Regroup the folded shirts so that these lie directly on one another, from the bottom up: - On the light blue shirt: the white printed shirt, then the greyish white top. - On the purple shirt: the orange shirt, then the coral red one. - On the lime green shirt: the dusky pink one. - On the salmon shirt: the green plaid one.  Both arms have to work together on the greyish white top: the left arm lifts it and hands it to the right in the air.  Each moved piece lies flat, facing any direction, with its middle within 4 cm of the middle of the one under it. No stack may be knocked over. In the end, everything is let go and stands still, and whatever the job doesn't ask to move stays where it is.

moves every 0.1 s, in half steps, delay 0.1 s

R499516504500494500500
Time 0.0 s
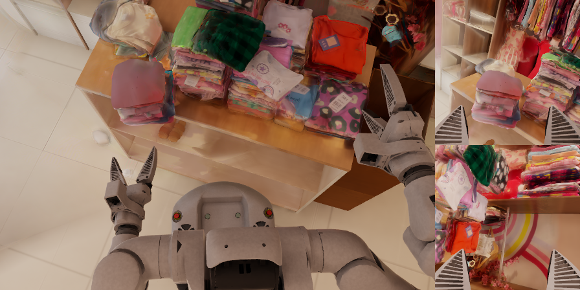C570 R590689357496538593500407538119e633720241 L438762343494534594595473516119e422693189

R496530509500490500500
R500540512500486500500e456546431
R499550515500482500500e447542419
R503570514496480501500
R501570514498480500500
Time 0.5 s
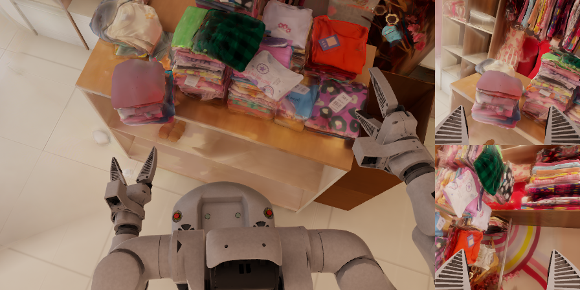C570 R587699360484538591494408538119e626729231 L438762343494534594595473516119e422693189

R498574519498478498500
R494582522498474498500e472516473
R481602528498474498500e478512482
R472622534498476498500
R453620542498484500481
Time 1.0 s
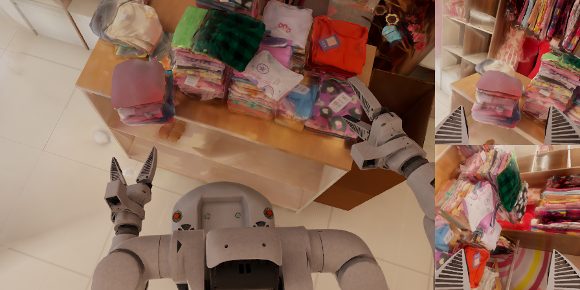C570 R584722367465540585485408537119e617737225 L438762343494534594595473516119e422693189

R438616547498492500481
R430598545500500500477
R429580543500508500485
R435562540502510500481
R439552539502510500489
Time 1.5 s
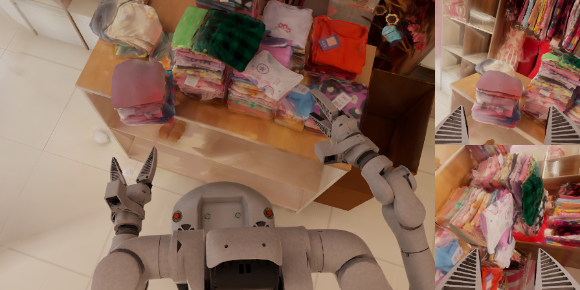C570 R568750378464541584484409538078e614742227 L438762343494534594595473516119e422693189

R446548535502510500484
R450540535502510500490
R463528528502508500491
R474514524504506499500
R487504515
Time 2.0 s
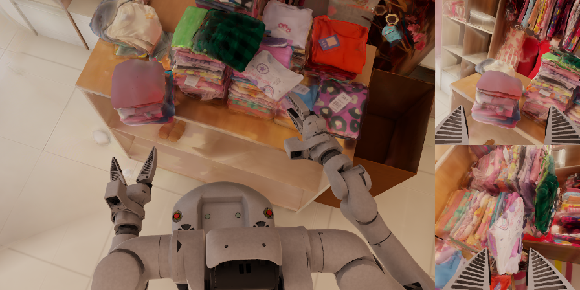C570 R556763385471542586487409540055e614746234 L438762343494534594595473516119e422693189

R498494509
R501496504
hold
hold
R500508502507500503500
R500518500513500503500
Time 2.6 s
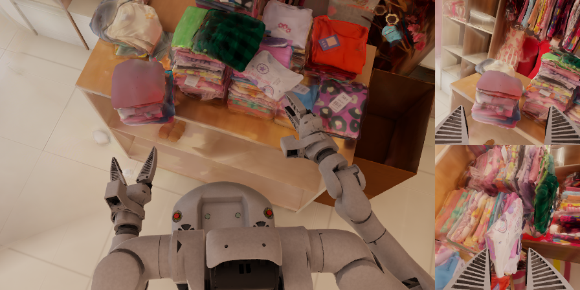C570 R555762387472538588488407536053e614747234 L438762343494534594595473516119e422693189

R501540494515500505500
R500548492518500507500
R500554492520500508500
R501554494522500510500
R497542513516500507500
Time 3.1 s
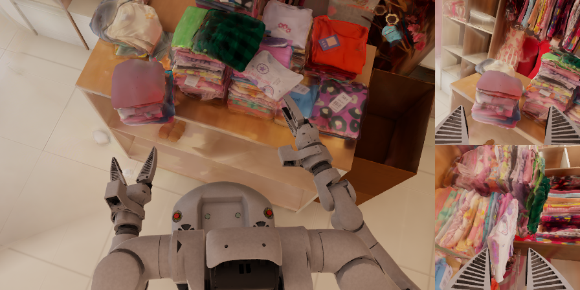C570 R554771387469518593494402517053e608748228 L438762343494534594595473516119e422693189

R492530532511502504500
R488504553509500502500
R488498560
R486494552
R490496543502502502500
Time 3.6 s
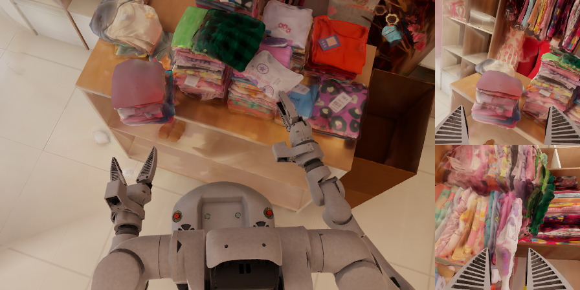C570 R551776396469513594496401513053e604754233 L438762343494534594595473516119e422693189

R497498523
R502498510
R500500502500500500460
R500500502500500500460
R500500500500500500468
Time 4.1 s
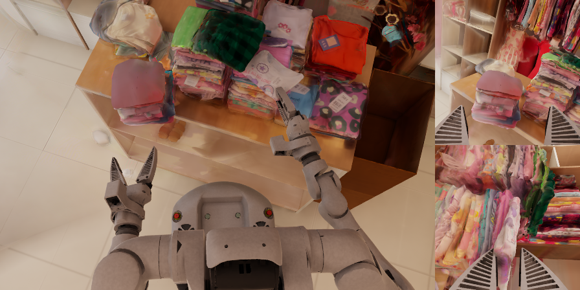C570 R550775400469512594497401511023e603757237 L438762343494534594595473516119e422693189

R500500500500500500487
R500500500500500500488
R500500500500500500488
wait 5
R502486498502500500490
R501472496506500501490
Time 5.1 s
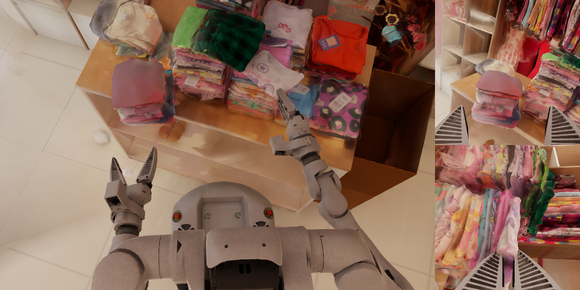C570 R550774400470512595497401511014e603757237 L438762343494534594595473516119e422693189

R510452488511498504490
R517440482513498505490
R540460474507492503490
R563480469502488502490
R580500461500484500490
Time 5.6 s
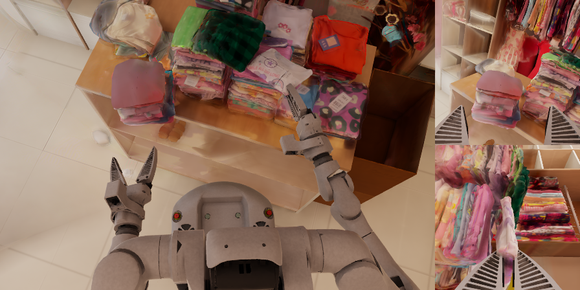C570 R558762397467502594499400502013e607752234 L438762343494534594595473516119e422693189

R590510459498482500490
R594514459496482501490
R592512459496482501490
R592510461498482500490
R593510465498484500490
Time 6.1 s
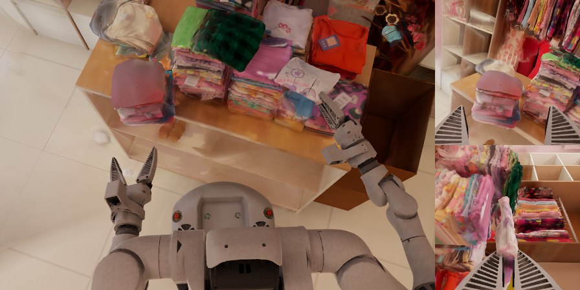C570 R582761389453501588499400501013e619740233 L438762343494534594595473516119e422693189

R583524479498486500490
R572538492498488500490
R546560517500492498490
R526574536
R512574549502498500490e503530577
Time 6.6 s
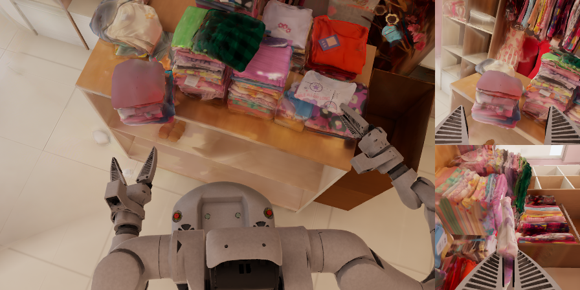C570 R599777386444504583498400504014e625739246 L438762343494534594595473516119e422693189

R507570556e494538581
R508566560503500495490
R509562564
R504562560
R502560561504504501490
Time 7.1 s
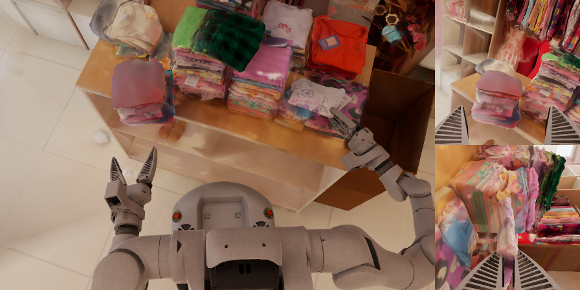C570 R598802395443507582496400506013e620749264 L438762343494534594595473516119e422693189

R495552556502504500490
R487548547500502500490
R489540535495502495490
R494530530490502492490
R497522515488500492490e499500496
